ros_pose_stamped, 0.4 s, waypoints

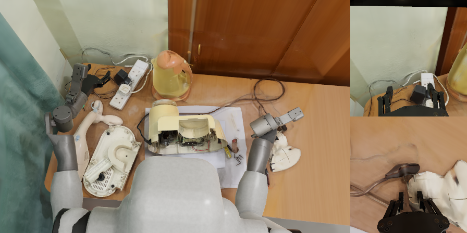R 451 -364 21, 24 -37 -90, -84 -54 0, 28. L 571 340 210, 93 -23 -29, -25 -97 -3, 72. Camera -10 8 1265, 37 2 -93, 9 -100 1
right_pose: {position: {x: 0.4508, y: -0.3642, z: 0.0209}, orientation: {x: 0.854, y: -0.468, z: 0.198, w: 0.109}}
right_gripper: {position: 0.0282}
left_pose: {position: {x: 0.5705, y: 0.3398, z: 0.2095}, orientation: {x: 0.797, y: -0.109, z: 0.591, w: 0.065}}
left_gripper: {position: 0.0724}

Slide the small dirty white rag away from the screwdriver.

right_pose: {position: {x: 0.4528, y: -0.3653, z: 0.0184}, orientation: {x: 0.854, y: -0.469, z: 0.199, w: 0.109}}
